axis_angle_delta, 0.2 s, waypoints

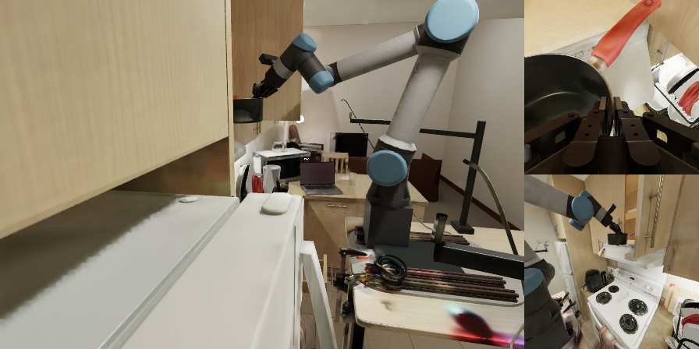R 516 -50 857, 68 -33 -65, -47 -88 -4, 6. Camera 254 1135 883, 19 -95 -26, -98 -19 0

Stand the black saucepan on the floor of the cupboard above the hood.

position: 5.0 -1.8 3.6; rotation: 0.01 -0.11 0.99 6.0; gripper: 0.0
